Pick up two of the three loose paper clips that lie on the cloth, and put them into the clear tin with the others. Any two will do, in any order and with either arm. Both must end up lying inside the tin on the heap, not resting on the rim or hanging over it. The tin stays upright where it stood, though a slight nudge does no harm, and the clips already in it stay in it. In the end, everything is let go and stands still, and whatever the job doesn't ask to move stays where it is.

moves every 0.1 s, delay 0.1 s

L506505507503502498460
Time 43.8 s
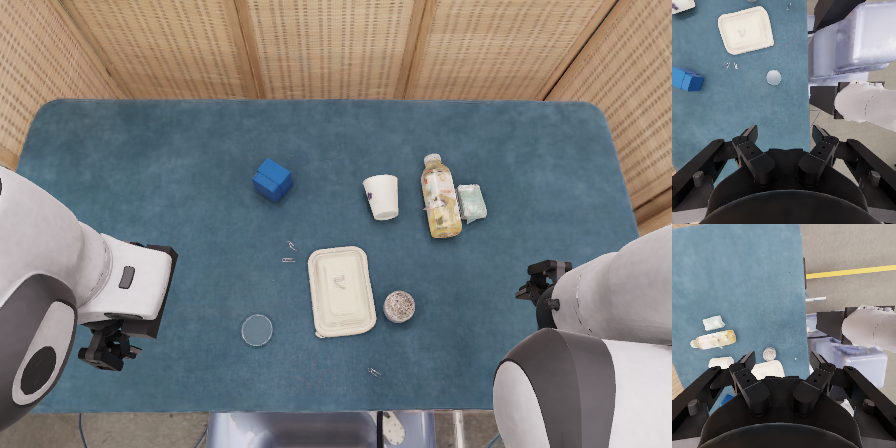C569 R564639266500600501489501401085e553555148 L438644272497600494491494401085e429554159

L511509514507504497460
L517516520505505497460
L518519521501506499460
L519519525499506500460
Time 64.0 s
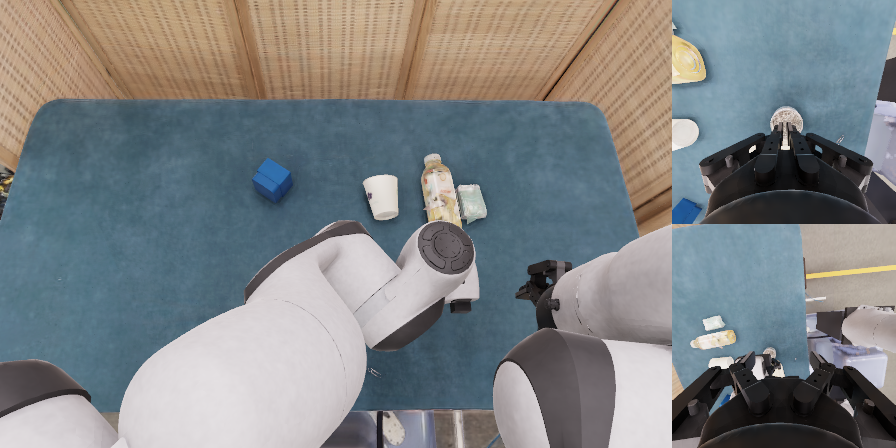C569 R564639266500600501489501401085e553555148 L535701288500600500500500400006e467564229

L501507501
L501507501
L501503501
hold
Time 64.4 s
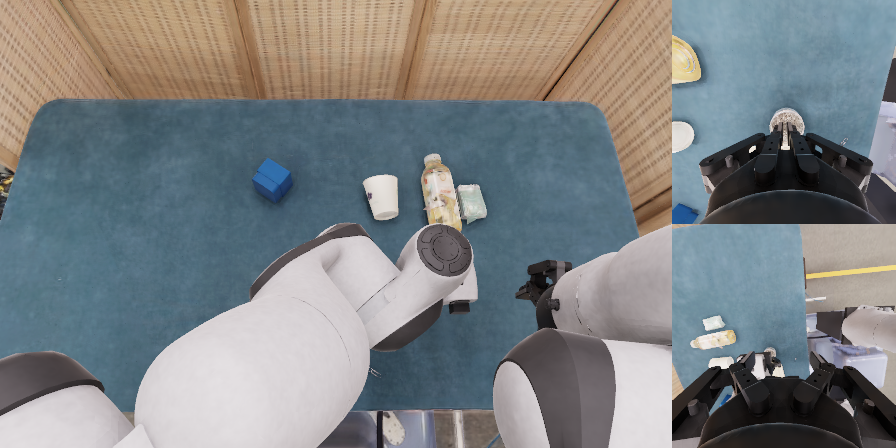C569 R564639266500600501489501401085e553555148 L535704288500600500500500400006e468565230

L500498501
L499498501
hold
hold
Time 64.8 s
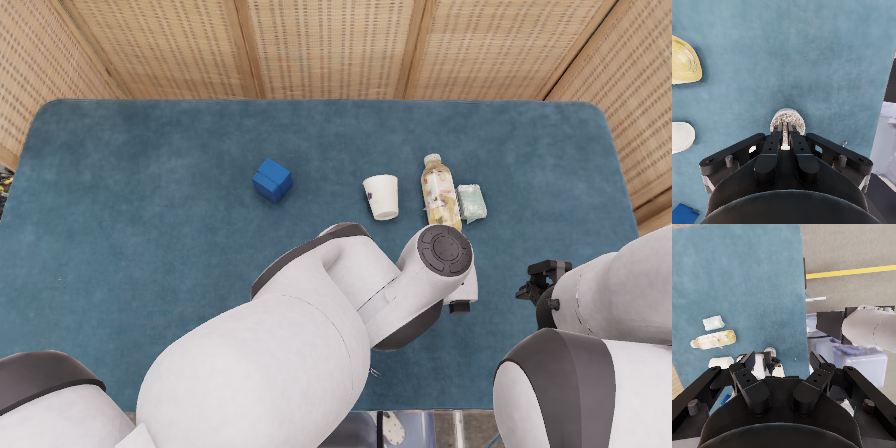C569 R564639266500600501489501401085e553555148 L535704288500600500500500400006e468565230

hold
hold
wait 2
L500500500499500500514
L500500500499500500508
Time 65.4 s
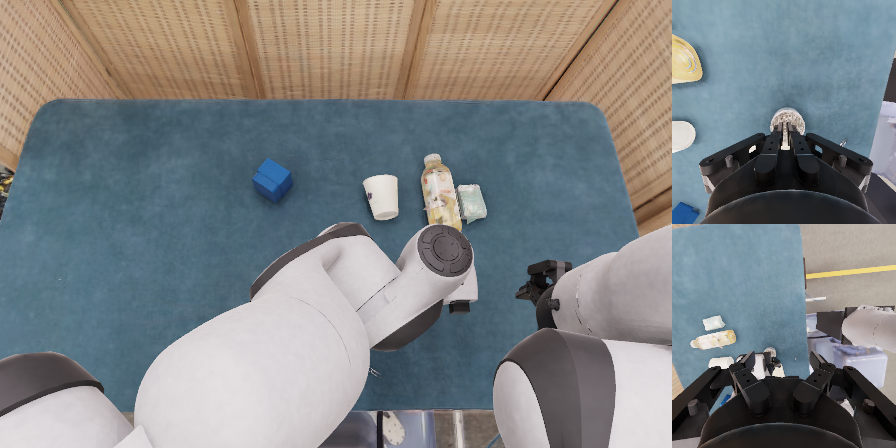C569 R564639266500600501489501401085e553555148 L535703288499600500500500400007e468565230

L501498500499500500507
L501497500
L501492500
L500488500
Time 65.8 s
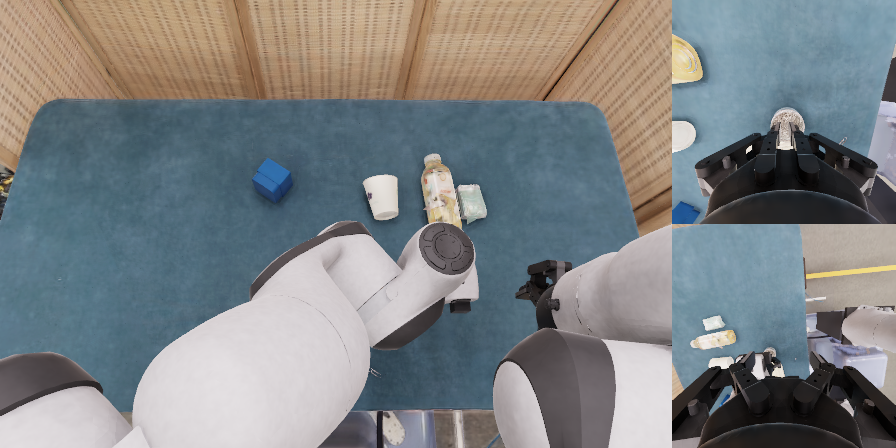C569 R564639266500600501489501401085e553555148 L535703288499600500501500400014e467565229

L500478500500500499535
L500472499500500499535
L499469499499500500532
L499471498499500500523
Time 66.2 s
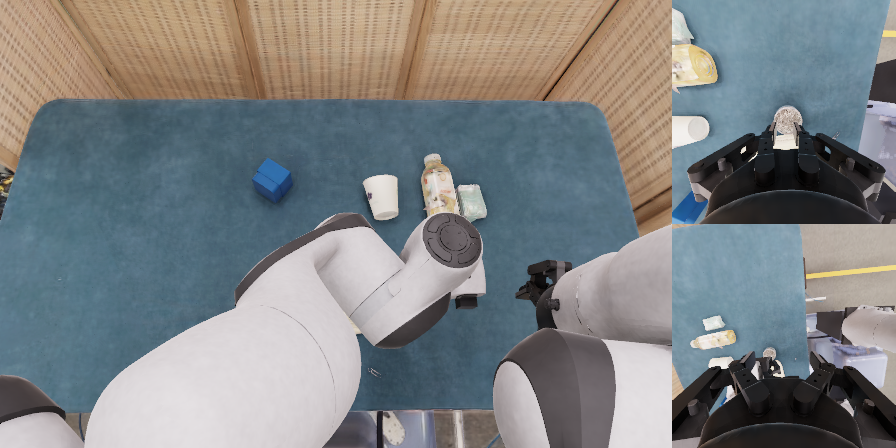C569 R564639266500600501489501401085e553555148 L535693289500600500501500400031e464561226

L500479500499500500514
L500485499499500500505
L500494499
L501498500
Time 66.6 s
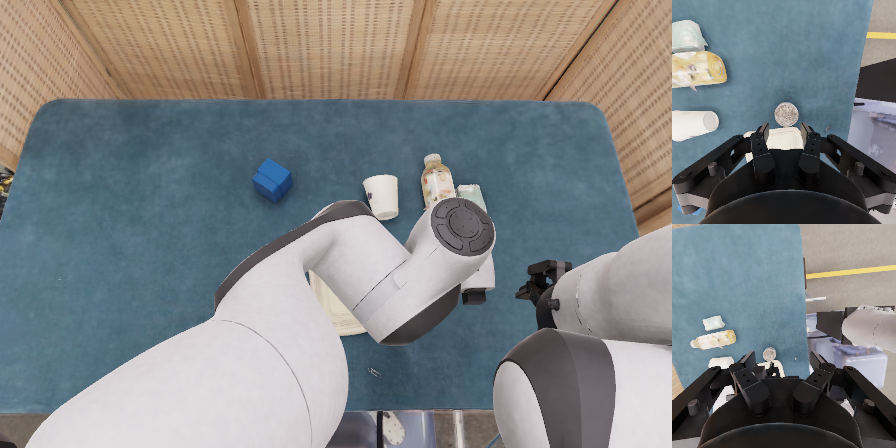C569 R564639266500600501489501401085e553555148 L535685288499600500501500400050e461558223

hold
hold
hold
hold
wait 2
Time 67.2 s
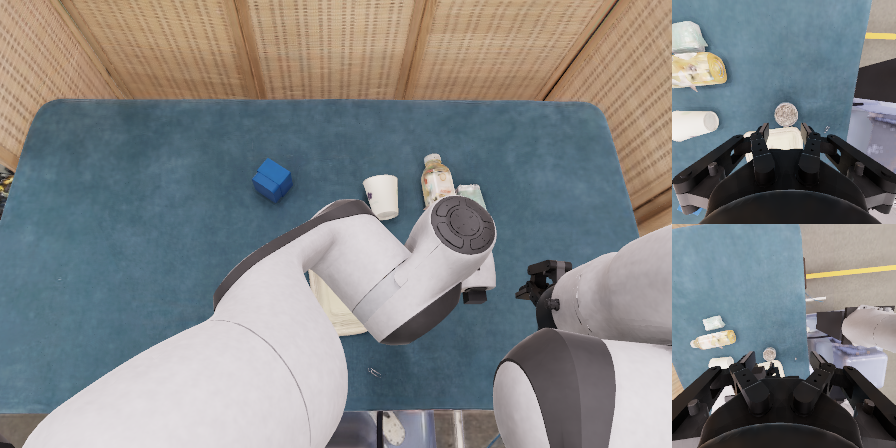C569 R564639266500600501489501401085e553555148 L535684288499600499501499400050e461558222

hold
hold
hold
hold
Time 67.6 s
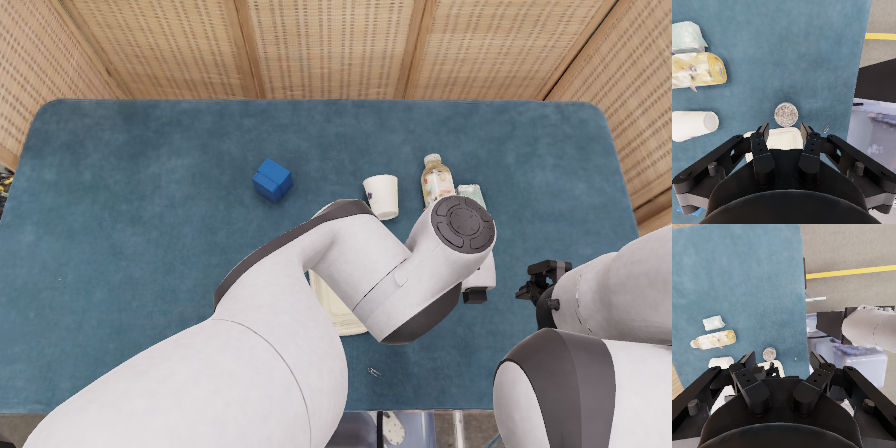C569 R564639266500600501489501401085e553555148 L535684288500600499501499400050e461558223

hold
hold
hold
hold
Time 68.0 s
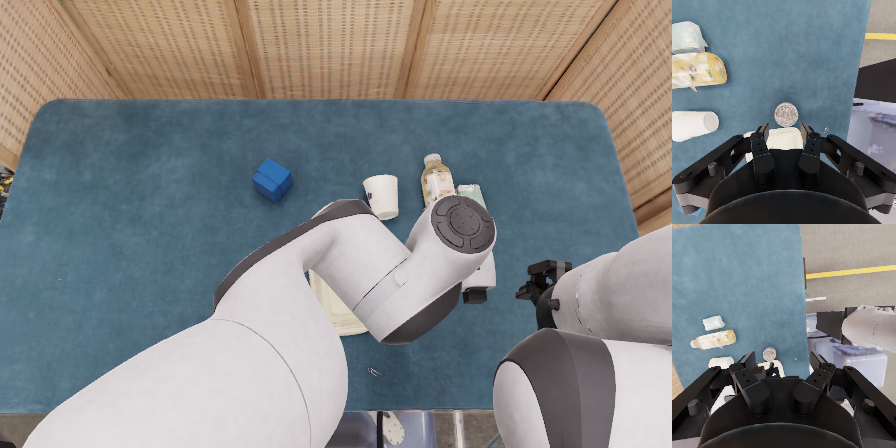C569 R564639266500600501489501401085e553555148 L535684288500600499501499400050e461558223

done
